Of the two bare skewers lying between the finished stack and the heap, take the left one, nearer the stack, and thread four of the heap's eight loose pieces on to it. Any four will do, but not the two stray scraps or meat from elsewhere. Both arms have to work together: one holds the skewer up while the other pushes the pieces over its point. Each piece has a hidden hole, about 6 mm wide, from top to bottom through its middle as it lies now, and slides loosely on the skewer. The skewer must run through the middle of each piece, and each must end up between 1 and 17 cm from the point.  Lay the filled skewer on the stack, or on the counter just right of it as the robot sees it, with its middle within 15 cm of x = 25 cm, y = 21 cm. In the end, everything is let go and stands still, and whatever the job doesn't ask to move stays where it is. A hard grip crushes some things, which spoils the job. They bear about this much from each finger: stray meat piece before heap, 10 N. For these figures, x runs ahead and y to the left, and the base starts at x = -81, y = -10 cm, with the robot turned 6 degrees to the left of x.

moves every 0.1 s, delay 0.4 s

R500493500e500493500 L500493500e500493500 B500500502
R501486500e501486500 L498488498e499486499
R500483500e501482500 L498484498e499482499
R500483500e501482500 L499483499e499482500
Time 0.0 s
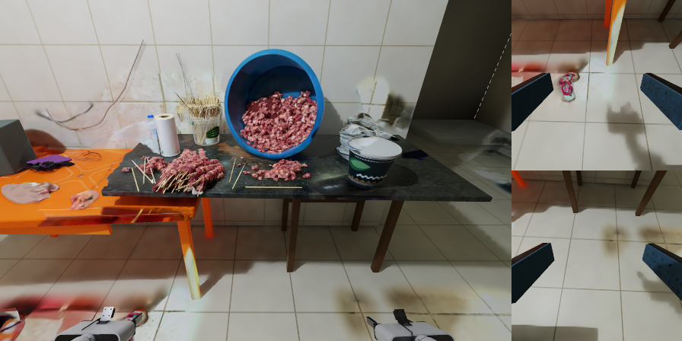C528 R605699368500568573600497503094e609644240 L395697369498566575600501502094e393644240 E500528

R501482501e500482500 L499483500e499482500
R501483500e500483500 L499484499e500483500
R500483500e501483500 L499484499e500483499
R500483500e501482500 L500484499e499482500
R501482500e500482500 L499483499e499482500
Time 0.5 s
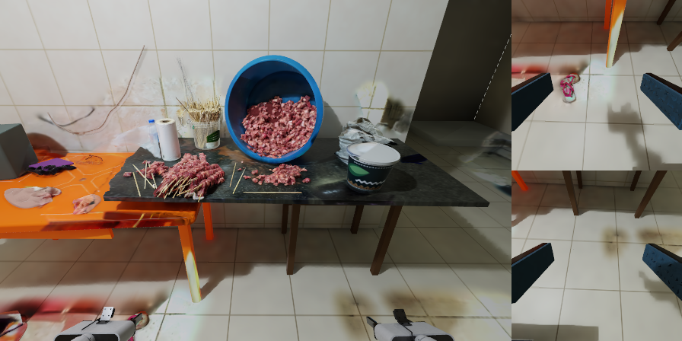C528 R603699367500568573600498503094e607644239 L393697368498566575600501502094e391644238 E500528

R501482500e500482500 L499483499e499482500
R500483500e501482500 L499484499e499483500
R500483500e501483500 L499483499e499483500
R500483500e501483500 L499483499e500483500
R501483501e501482500 L499484499e500482500
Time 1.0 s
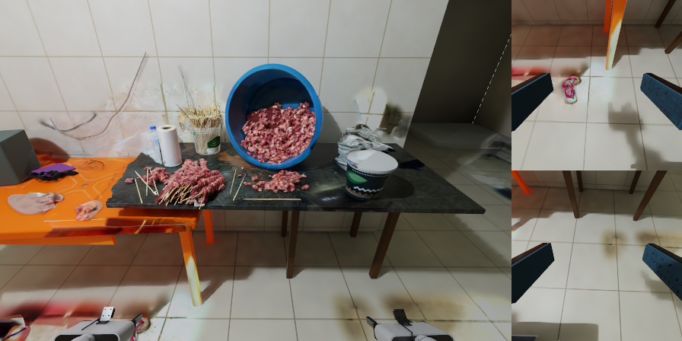C529 R605701365501568573600498501094e607646237 L395699369499566575600501500094e391646239 E500528

R501483500e500482500 L499484499e499482500
R500482500e500482500 L499483499e499482500
R500482500e501482500 L499483499e499482500
R501483500e501482500 L499483499e499482500
R501483500e500483500 L499484499e500483500
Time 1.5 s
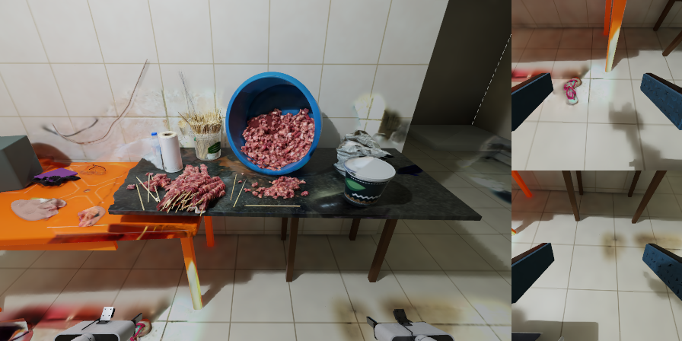C528 R603700367499568573600498503094e607645239 L392698367497566575600501502094e391645237 E500528

R500482500e500483500 L499483499e500483500
R500483500e501482500 L499483500e499482500
R501483500e501482500 L500483500e500482500
R501482500e501482500 L500483499e500483500
R500483500e500483500 L499483499e499483499
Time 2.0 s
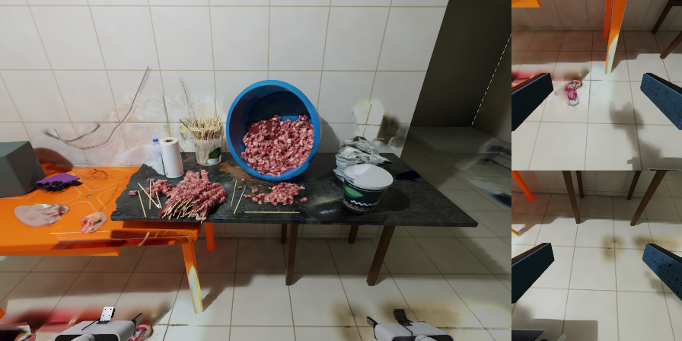C528 R603702366500568573600498502094e606647238 L393700367498566575600501502094e391647238 E500528

R500483500e500482500 L499483500e499482500
R500483501e501482501 L500483500e500482500
R500483500e501482500 L500483499e500482500
R501483500e500483500 L499483499e500483499
R501489500e500490500 L499490500e500490500
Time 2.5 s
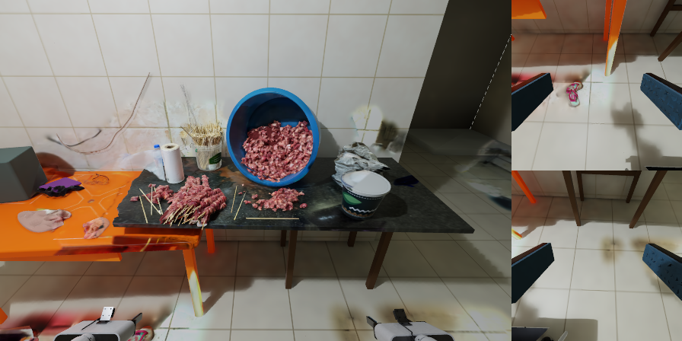C528 R606699365500568573600498502094e608644237 L395697368498566575600501501094e392644239 E500528

R501496500e501496500 L500497500e499496500
Re501499500 Le499499500
Re501499500 Le500499499
Re500499500 Le500499499
hold
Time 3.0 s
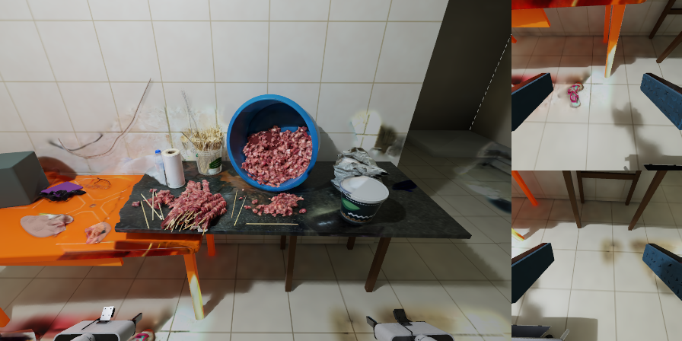C528 R605699368499568573600498503094e609645240 L395697368497566575600501502094e394645239 E500528

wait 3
R489493496499499500500 L512492497497500500495
R477487492497499500500 L525485495493500500495
R464479488495498500500 L541477494489500499489
R454474484494497500500 L551471493487499499490
R450472482493497500500 L555468492486499499487
R451472481493498500500 L555467492486499499490e531489548
R472483491497499500500 L532480496492500499495e506493531
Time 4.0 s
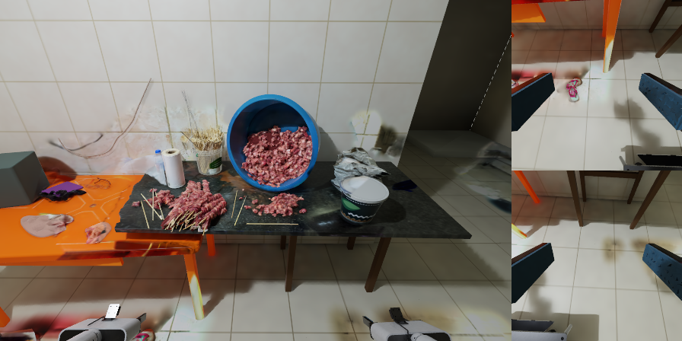C528 R599695365499570571600497505094e606645241 L402694366497572569600502502088e398645243 E500528

R478485481494498495500e612450588 L531479498493501500489
R470477478493497495500e560446593 L547473492487500500489
R458468482494496496500e506459577 L557466493486499498486e533472551
R453467486495496498500 L555467491486499499489e528467550
R449468484494497500500 L553466493487500500487
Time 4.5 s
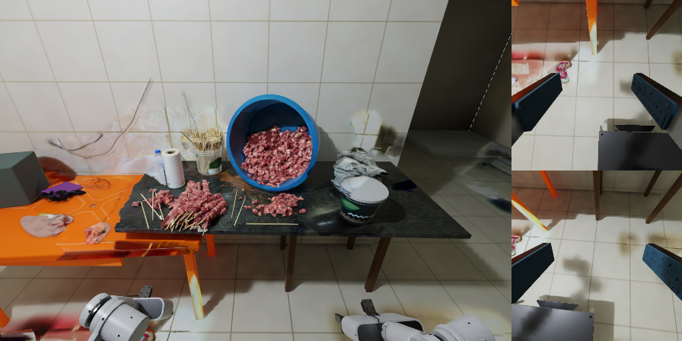C528 R573682358493577564600502509094e615640255 L427680362498586551600501503072e413640263 E500528

R449469483493497500500 L554466493486500499490
R448469483494497500500 L542474494489500499491e503463542
R447469482494496500500 L529480497493501500494
R449470483494497500500e449479523 L514490499497501500500
R451471483494497500500e450475520 L502497500
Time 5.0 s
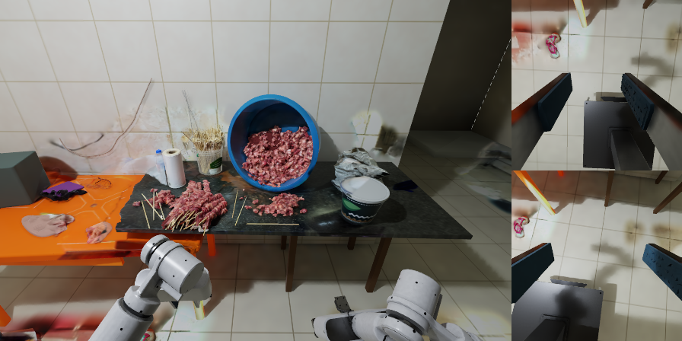C528 R550668347494585553599499514094e616625287 L456664357499597526600500505051e430626285 E500528

R461477487495497500500 Le484497510
R472484491497498501500 Le481495513
R486491495
R496497499
hold
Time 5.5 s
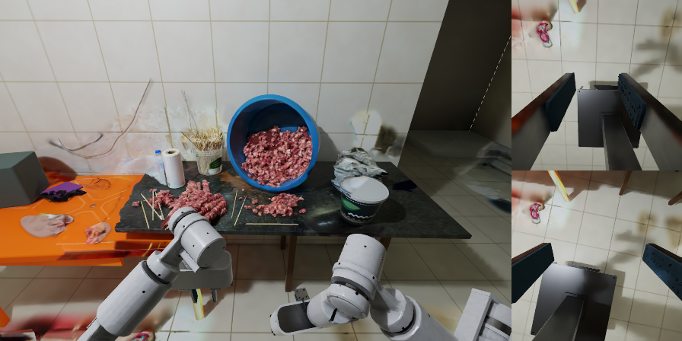C528 R524653338491590542598500520094e589617298 L466657355500598517600499504044e431614297 E500528

hold
hold
B505500500
B510500499
B515501499
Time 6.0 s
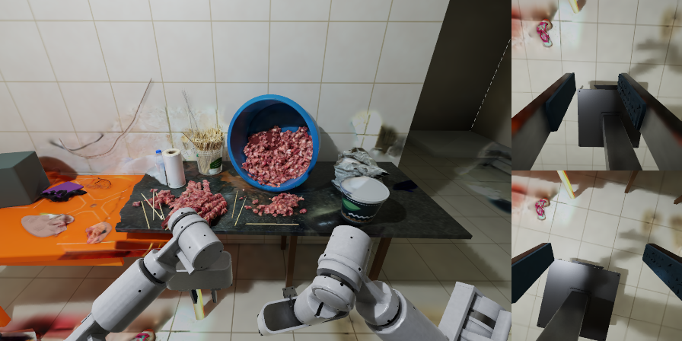C528 R519650336490591540598501522094e582614299 L466657355500598517600499504044e428614300 E500528

B518501499
B519501499
B519501499
B519501498
B519502498
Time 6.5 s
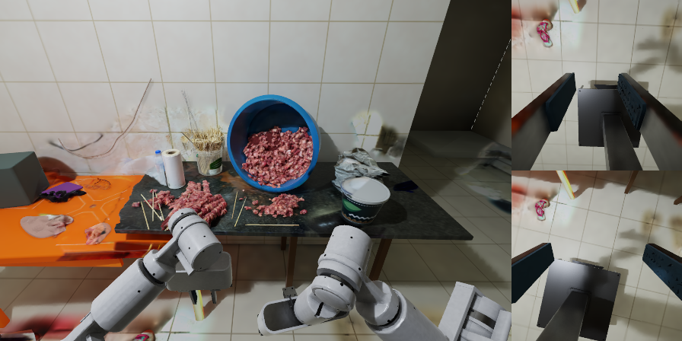C528 R520650334490591540598501522094e583614297 L467658353500599517600500504044e428614298 E500528

B518502498
B518502498
B518502499
B519502499
B519502498
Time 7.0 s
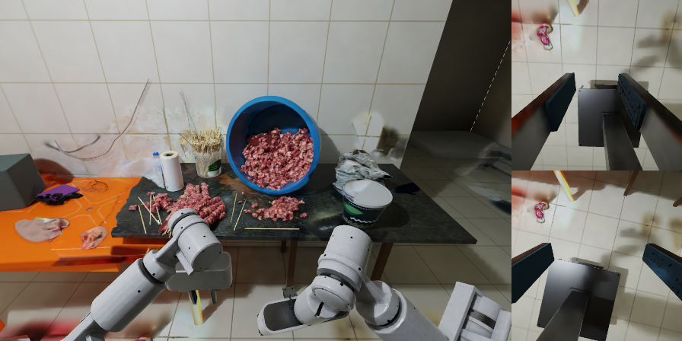C529 R518650338491591540598501521094e582614300 L466657358500599517600500503044e426613302 E500528

B519502498
B519501499
B519501498
B519501499
B519502498
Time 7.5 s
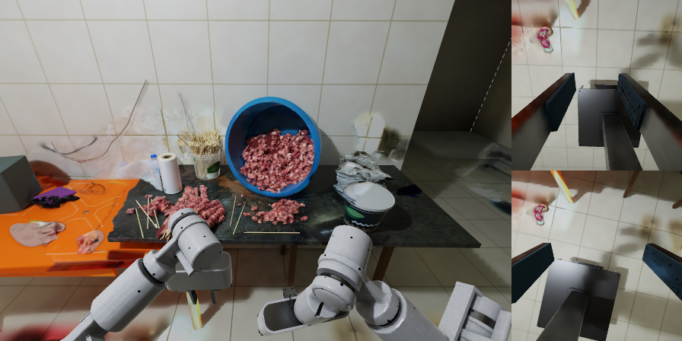C529 R516647336491591540598501521094e579612298 L463655356500599517600500503044e424611301 E500528

B518502498
B518502498
B518502499
B518502499
B519502498
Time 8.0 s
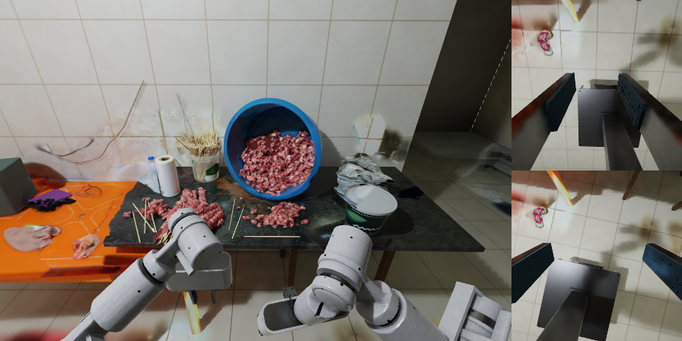C528 R516651341491591540598501521094e579615303 L464658360500599517600500503044e424614305 E500528

B519502498
B519501498
B519501498
B519501499
B519502499
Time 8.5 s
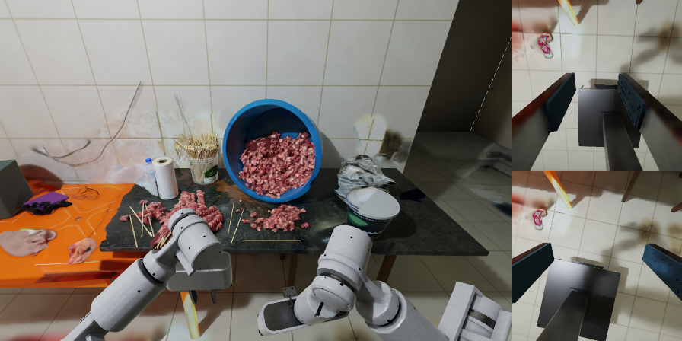C528 R516654340490591540597501523094e580619304 L463662359500599517600500505044e424618303 E500528

B519502499
B518502498
B518502498
B518502498
B518502498
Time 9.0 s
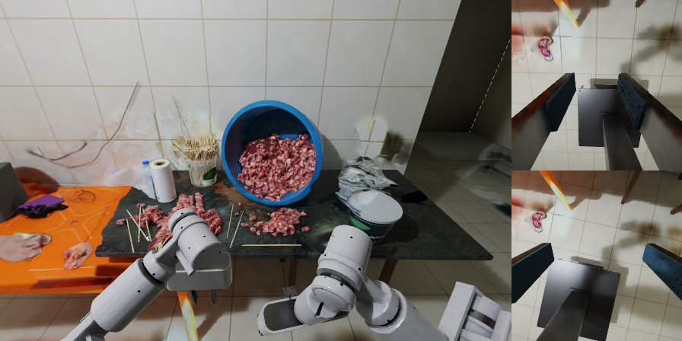C528 R517648340490591540598501522094e581612303 L465655360500599517600500504044e425612304 E500528

B519502499
B519501499
B519501499
B519501498
B519502498
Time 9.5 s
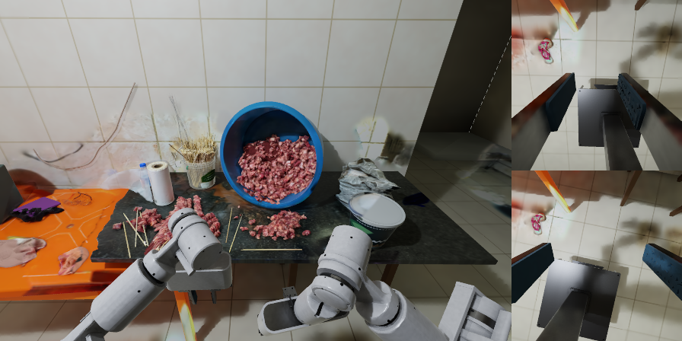C528 R518648335490591540598501521094e581613298 L465656355500599517600500503044e425612300 E500528

B519502498
B519502498
B518502499
B518501499
B518501499
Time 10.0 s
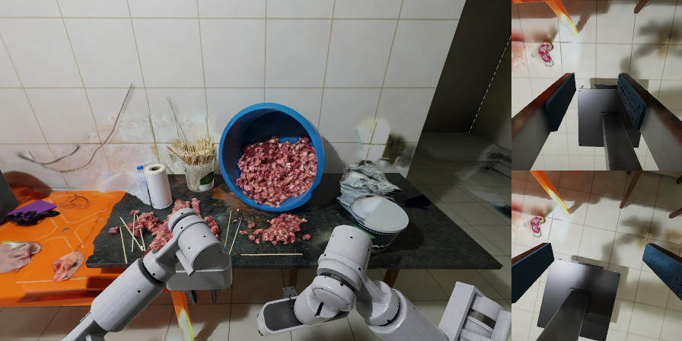C528 R517650337490591540598501522094e581615300 L465658356500599517600500504044e426614301 E500528

B518501498
B519502498
B519502498
B519502499
B519502499
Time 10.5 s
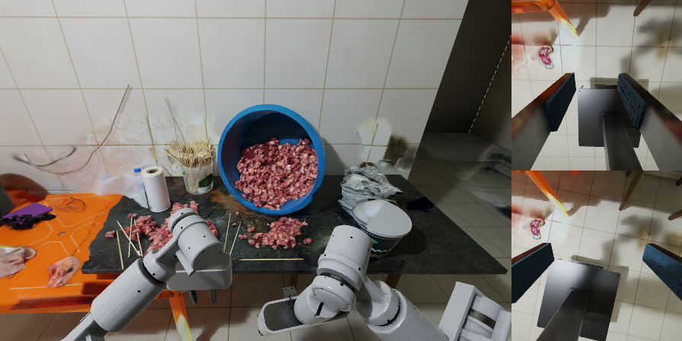C528 R518650336490591540598501521094e581614299 L465657356500599517600500503044e426613300 E500528

B519502498
B519501498
B518501498
B518501498
B518502499
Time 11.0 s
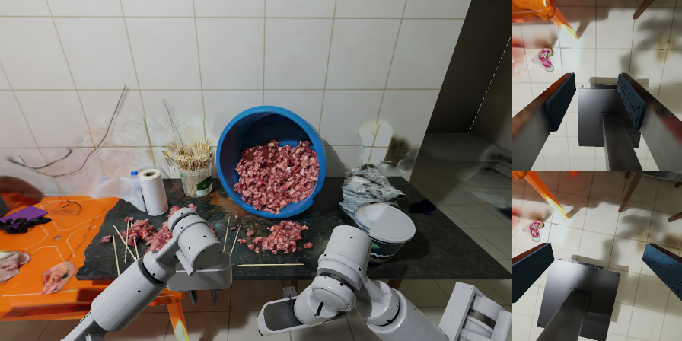C528 R518652336491591540598501521094e581616299 L466660356500599517600500503044e426616301 E500528

B519502499
B519502499
B519502498
B519501498
B518501498
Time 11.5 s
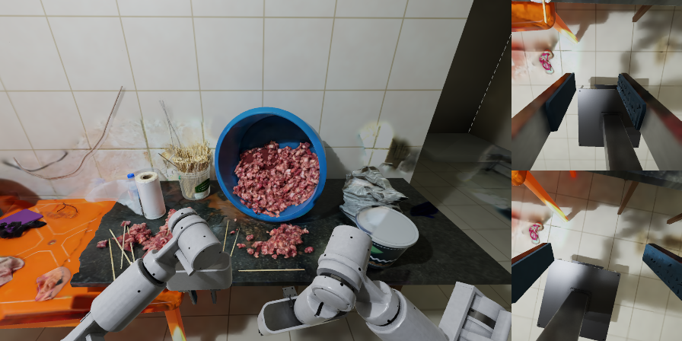C528 R519649338491591540598501520094e581614300 L466657358500599517600500502044e426613304 E500528

B518501498
B518501499
B519502499
B519502498
B519502498
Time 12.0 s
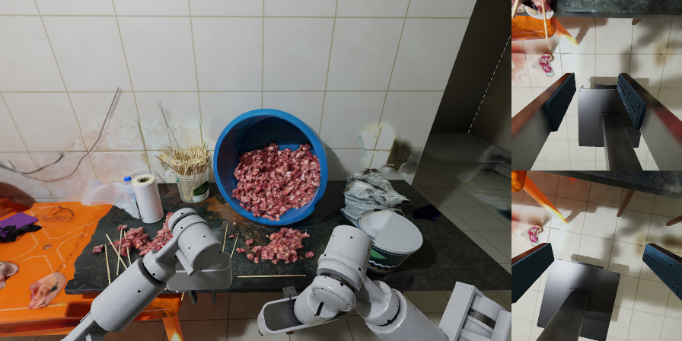C528 R519653333490591540598501522094e582617297 L466661352500599517600500504044e427617297 E500528

B519501498
B519501499
B519501499
B519501498
B518501498
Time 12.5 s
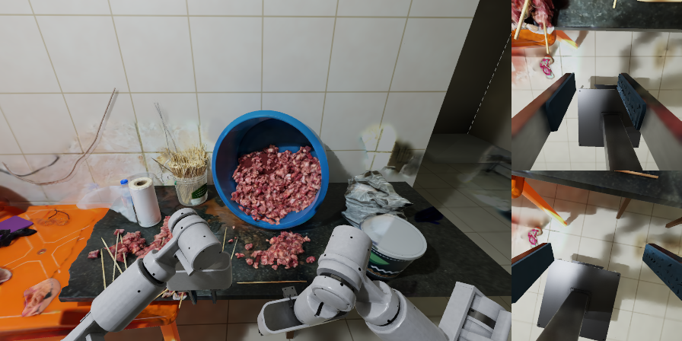C528 R520649341491591540598501521094e583613303 L468656361500599517600500503044e428613306 E500528

B518501498
B518501499
B518501499
B519501499
B519501498
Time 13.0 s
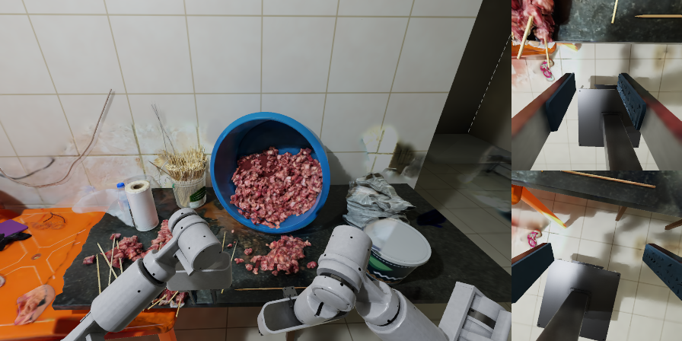C529 R519652336491591540598501521094e582617299 L467660356500599517600500503044e427616301 E500528

B519501498
B519501498
B519501498
B519501499
B518501499
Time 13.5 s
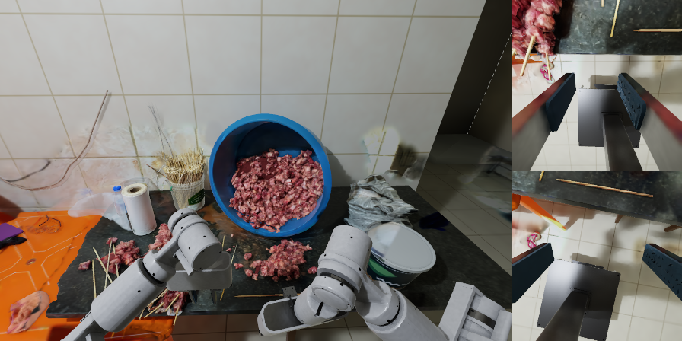C529 R520651336490591540598501521094e583615299 L467658356500599517600500503044e428615301 E500528

B518501499
B518501498
B518501498
B519501498
B519501499
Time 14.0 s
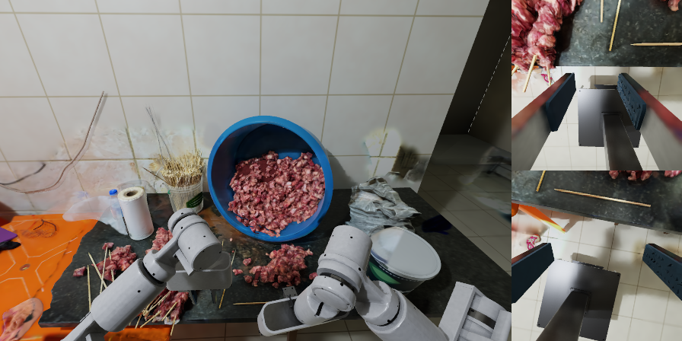C528 R520649336490591540598501522094e583613299 L467657355500599517600500504044e428613300 E500528

B519501499
B519501498
B519501498
B519501498
B519501498
